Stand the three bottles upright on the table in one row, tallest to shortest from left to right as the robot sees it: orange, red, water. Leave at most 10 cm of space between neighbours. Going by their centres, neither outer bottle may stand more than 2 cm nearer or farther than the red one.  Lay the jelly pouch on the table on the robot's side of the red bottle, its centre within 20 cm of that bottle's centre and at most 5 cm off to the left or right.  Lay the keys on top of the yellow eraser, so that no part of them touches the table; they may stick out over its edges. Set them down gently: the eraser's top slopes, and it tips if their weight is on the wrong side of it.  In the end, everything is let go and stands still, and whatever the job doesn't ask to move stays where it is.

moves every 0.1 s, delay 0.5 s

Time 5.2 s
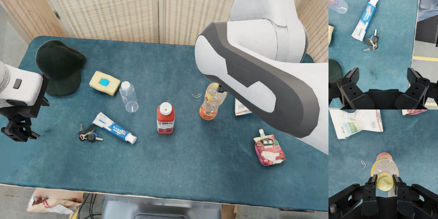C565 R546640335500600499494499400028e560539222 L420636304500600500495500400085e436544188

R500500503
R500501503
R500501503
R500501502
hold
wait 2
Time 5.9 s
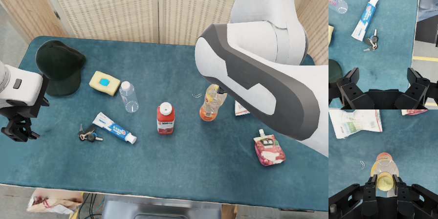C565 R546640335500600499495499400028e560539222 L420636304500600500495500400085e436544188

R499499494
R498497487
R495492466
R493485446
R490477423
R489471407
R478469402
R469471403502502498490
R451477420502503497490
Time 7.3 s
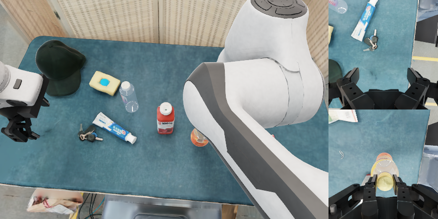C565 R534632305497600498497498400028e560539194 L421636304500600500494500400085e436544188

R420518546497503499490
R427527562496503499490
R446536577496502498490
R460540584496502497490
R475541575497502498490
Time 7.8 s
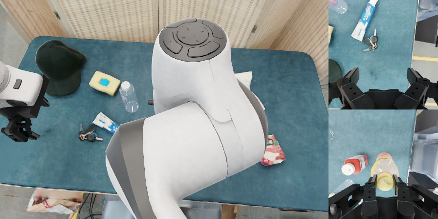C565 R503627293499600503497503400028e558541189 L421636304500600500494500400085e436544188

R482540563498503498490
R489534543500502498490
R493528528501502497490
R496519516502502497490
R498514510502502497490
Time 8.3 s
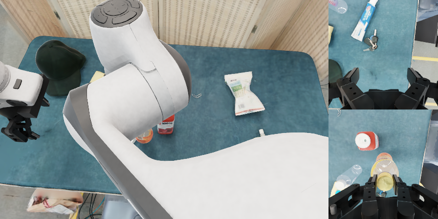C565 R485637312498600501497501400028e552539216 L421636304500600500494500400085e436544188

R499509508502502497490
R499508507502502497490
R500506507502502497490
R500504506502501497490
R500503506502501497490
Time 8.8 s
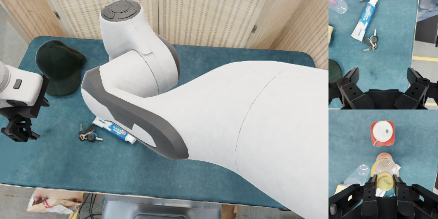C565 R482650325497600498496498400028e549544236 L421636304500600500495500400085e436544188

R500502506503501497490
R500502506503501497490
R500502506502501497490
R499502504
R498501503
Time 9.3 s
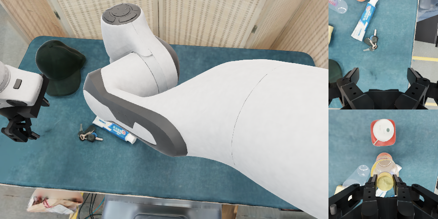C565 R482652325497600497496497400028e549545238 L421636304500600500495500400085e436544188

R497500503
R498499502
R499498501
R501499500
R502499500
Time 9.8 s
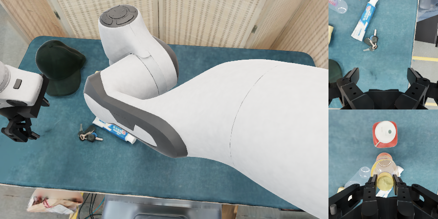C565 R482653326500600499495499400028e549545238 L421636304500600500495500400085e436544188

R502499499
R502499499
R502499499
hold
hold
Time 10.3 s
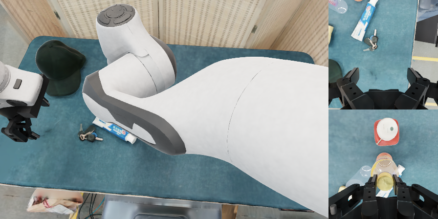C565 R481653327500600500495500400028e549545239 L421636304500600500495500400085e436544188

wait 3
R500499500501500500532
R500498500501500500532
R501498500501500500532
R501498500501500500522
R501491499500502500510
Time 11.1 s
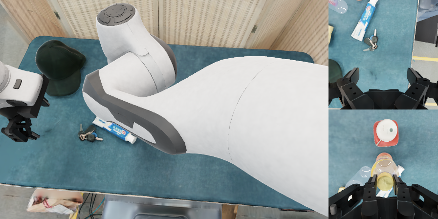C565 R482653327500600499495499400028e549545239 L421636304500600500495500400085e436544188

R501483499500503500500
R505470498500506500500 L506502506
R509459496500509500500 L512504511
R524471489500513501485 L528511528500503500500
R538486481500516501485 L543519543500505500500
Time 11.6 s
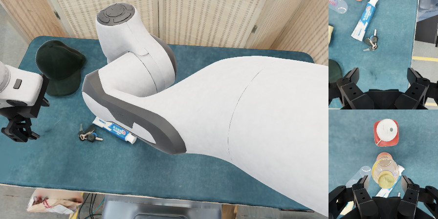C565 R481652327500600499495499400060e549545239 L421636304500600500495500400085e436544188

R560509475499521502487 L558527559499509499500
R578526470499525502500 L566532569498511499500
R590536473500530502500 L568533577497512499500
R595538477501533502500 L568534581496513500500
R594537482502535503500 L567534582496512500500
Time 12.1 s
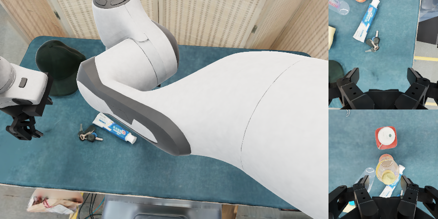C565 R485643328501600500484501401045e550543234 L426636308499600502493502400085e436543193

R591535487503536503500 L567534583497511499500
R589534492503537503500 L558538573497508499500
R587534494502538503500 L549541563497506499500
R586534496502537503500 L530540544498503499500
R586535497502536503500 L516537530
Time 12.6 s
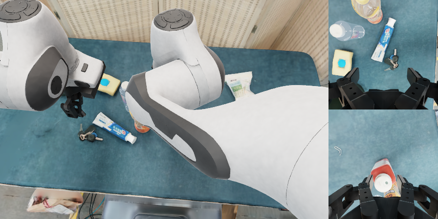C565 R513654322503600498456499410045e554540225 L449645326499600503479503402085e437539213

R585537499502535502500 L505525518
R585540501502534502500 L501513512
R585543503501531501500 L500503510
R586545505501529501500 L500499510
R582544505501525501500 L500500509
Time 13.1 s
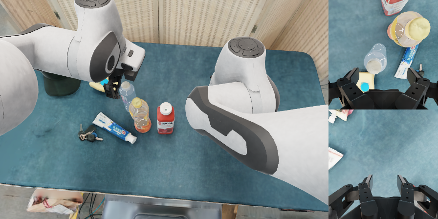C565 R551668319502600498418500443045e560540223 L469660346500600501469500405085e443541241

R577542507501521500500 L500500508
R559532508501515500500 L499502507
R543524509500511500500 L499503505
R523515509501506500500 L499504504
R511508508501503500500 L500504502
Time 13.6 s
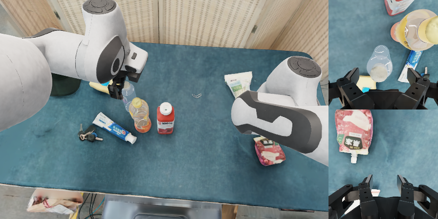C565 R584681317500600499402500479045e567542231 L470663347500600500469500405085e444543246

R504504506 L501502501
R502502504
R502502503 L501499499
R502503502 L501498499
R502503502 L500498498
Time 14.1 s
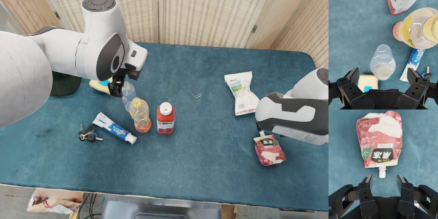C565 R600689318499600499400499492045e574545240 L469663349500600501470501405085e444543246

R501503501 L500498498
R500503501 L499498498
R499502500 L499498498
L499498498
L500498498
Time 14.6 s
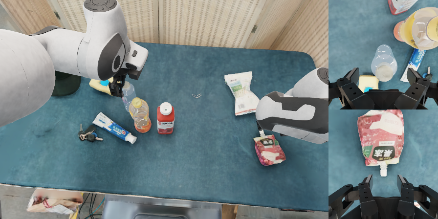C565 R600689319499600500400499492045e574546241 L470664349500600500470500405085e445543248

L500498498
L500498498
L500498498
L500498498500501500460
L500499498500501500460
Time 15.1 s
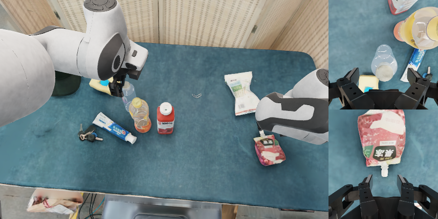C565 R601690319500600500400500493045e575546241 L470664349500600500470500405085e445543248

L500500498500501500460
L500501498500501500460
L500501499500500500460
L500501499500500500460
L500501499500500500471
L500501499500500500471
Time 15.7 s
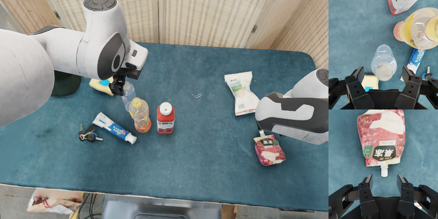C565 R601690319500600500400500493045e575546241 L470663349500600500470500405053e445543247

L500501499500500500471
hold
L500496499
L500490499
L500476499
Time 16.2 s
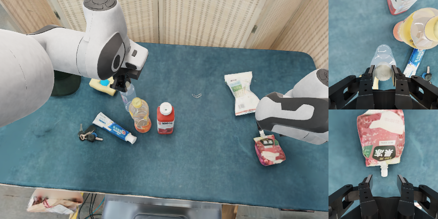C565 R601690319499600500400499493045e575546241 L470663349500600500469500405029e444543247

L500462500
L500458501
L501457505
L502467506
L502478507
L502486507
L502490508
L502491508
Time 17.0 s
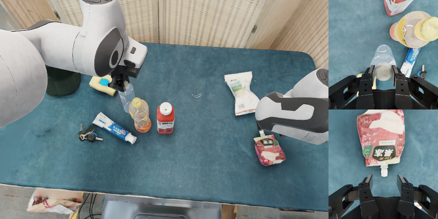C565 R601690319499600500400499493045e575546241 L469656347499600499469499405029e444542244

L502491508
L502493507
L501496504
L501499502
hold
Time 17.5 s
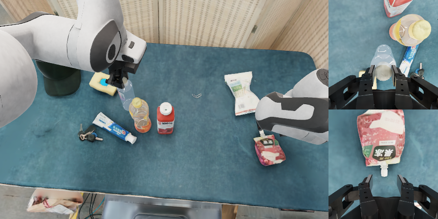C565 R601690319499600500400499493045e575546241 L469653347499600500469499405029e443541241

L500503500
L500503500
L500503500
L500502500
hold
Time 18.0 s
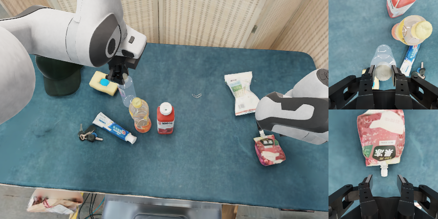C565 R601690319499600500400499493045e575546241 L470650348500600500469500405029e443541241

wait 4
L507500503
L515500505
L536501511
L555502517
L575503523
L587505526
L592506519
L591506512
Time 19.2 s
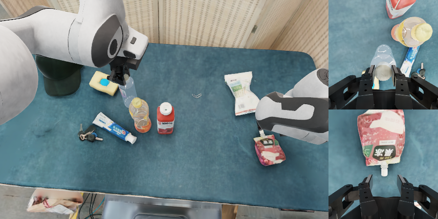C565 R601690319499600500400499493045e575546241 L473651349500600500468500405029e445542243

L583506491499498502490
L574504473500498503490
L557502453500498504490
L543500438501498504490
L524503439502498504490
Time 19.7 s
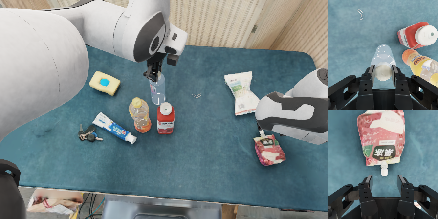C565 R601690319499600500400499493045e575546241 L505652352503600500468501405029e452546250

L509507443503498504490
L496513459504498504490
L490518474504498503490
L487519488504498503490
L488518495504498502490
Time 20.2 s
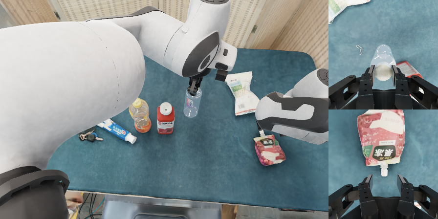C565 R601690319499600500400499493045e575546241 L532654335503600497468498405029e458548252

L490514499504498502490
L491511501504498502490
L492508503504498502490
L493505503504498502490
L493504503504498502490
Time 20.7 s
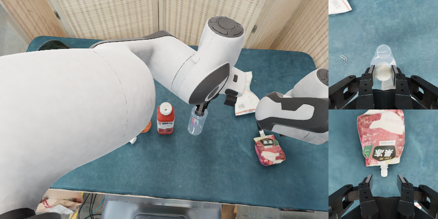C565 R601690319499600500400499493045e575546241 L534660324502600496467497405029e459546248

L493503503504498502490
L492503503504498502490
L492503503504498502490
L493502502503499502490
L494502500
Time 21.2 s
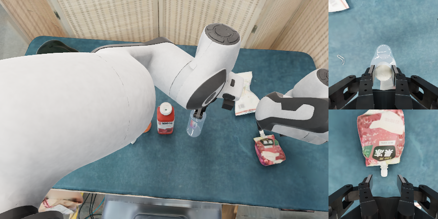C565 R601690319499600500400499493045e575546241 L533663323502600496468497405029e459546248

L494501499
L495501498
L495501498
L496501498
L497501498
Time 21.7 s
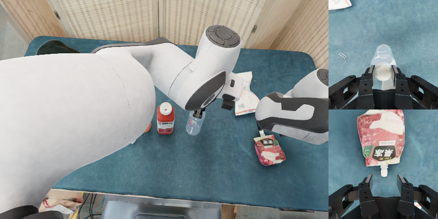C565 R601690319499600500400499493045e574546241 L532663325501600499469500405029e459546248

L499501498
L500501498
L501501499
L501501499
hold
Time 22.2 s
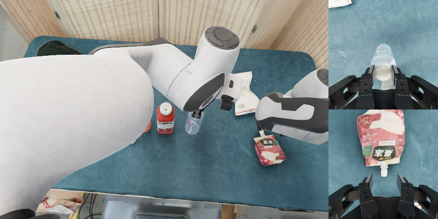C565 R601690319499600500400499493045e574546241 L531663325500600500469500405029e458546247

hold
R501508500 L500500499500500500531
R501515500 L500500499500500500531
R501524501 L500500499500500500531
R502532502 L501499500500500500522
R502535504 L502490501500499500510
R503535505 L502482501
R503530506 L498467500
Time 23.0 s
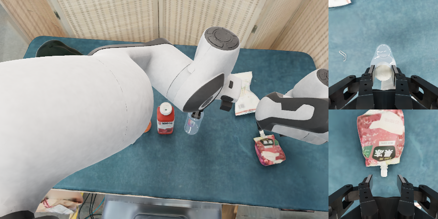C565 R600690318499600499400499493045e575546242 L531663324500600500469500405038e458546247

R504525507 L494454498500498500500
R504518508 L474456494499496499525
R505513509 L456462490499495499525
R505511509 L434473484498494498524
R505510509 L418483477498495498511
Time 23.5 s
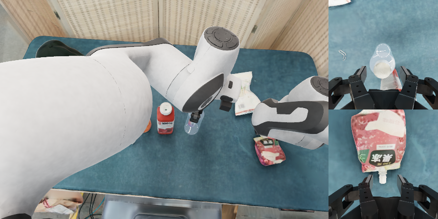C565 R600697317499600500400499493045e576548245 L530662324500600501469500405060e457545246

R505510509 L410487473498495497500
R505510509 L407487470498495497500
R505510508 L409486469499494497500
R504509506 L411485469499494497500
R503506504 L414485470499494497500
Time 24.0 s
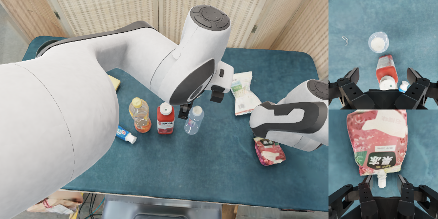C565 R600699316499600499400499493045e577550247 L517649324498600502474501403085e450541235

R502503502 L415485471500494497500
L414485473500495497500
R499497500 L412485474501495498500
R499496499 L411484475501496499500
R499496498 L411484476501496499500
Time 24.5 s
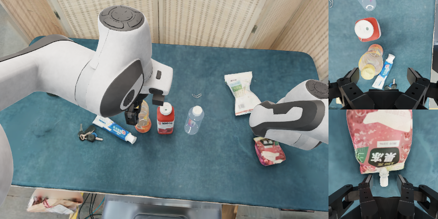C565 R601702318499600500400499493045e578551250 L478644316497600500484500401085e437539213

R499496498 L417485478
R499496498 L422485480501498500500
R499496498 L441488484
R499496498 L458491488
R500496498 L478494493
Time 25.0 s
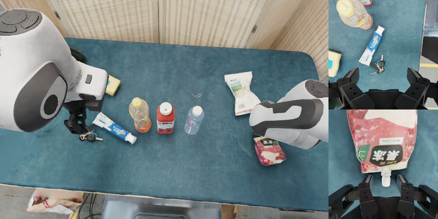C565 R601703319499600500400499493045e578552251 L444640309500600500493500400085e431542196

R500497497 L491496497
R500498497 L496496498
R499499496 L497496499
R499500496 L497496499
R499500497 L497496499
